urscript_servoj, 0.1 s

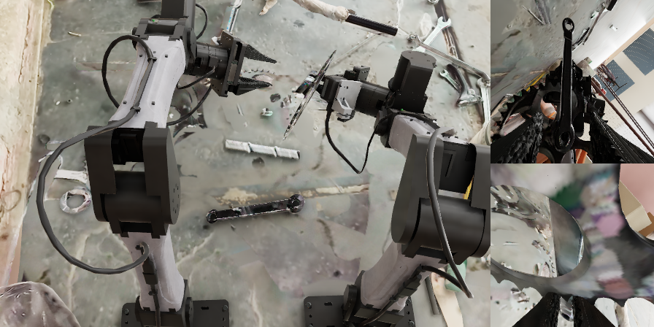R joints -13 106 53 18 -67 -76, 428 -110 141, 52 82 -23, 70 -25 67, 13. L joints -5 117 97 -54 64 -61, 417 -15 196, 4 -90 -42, 70 -28 66, 42. Camera -12 27 865, 35 0 -94, -3 -100 -2
servoj([-0.2303, 1.8470, 0.9265, 0.3137, -1.1772, -1.3288]) # right
rq_move(220) # right
servoj([-0.0806, 2.0346, 1.6980, -0.9472, 1.1158, -1.0693]) # left
rq_move(142) # left

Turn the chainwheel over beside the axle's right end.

servoj([-0.2303, 1.8442, 0.9378, 0.3223, -1.2154, -1.3055]) # right
rq_move(255) # right
servoj([-0.0860, 2.0367, 1.7041, -0.9640, 1.1459, -1.0611]) # left
rq_move(146) # left
